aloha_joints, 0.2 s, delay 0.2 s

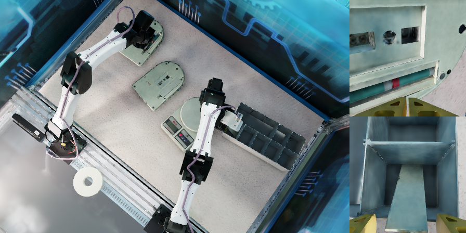R joints 22 142 133 -88 35 106, 459 -220 92, 13 -55 -82, -99 -16 -5, 41. L joints -3 134 113 -40 -2 -94, 570 280 71, 49 1 -87, 87 2 49, 0. Camera 138 -195 1281, 17 13 -98, 62 -79 0
[-0.049, 2.334, 1.971, -0.703, -0.029, -1.636, 0.00, 0.389, 2.476, 2.325, -1.529, 0.607, 1.851, 0.44]

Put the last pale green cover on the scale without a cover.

[-0.049, 2.334, 1.971, -0.703, -0.029, -1.636, 0.00, 0.389, 2.476, 2.326, -1.531, 0.607, 1.851, 0.24]
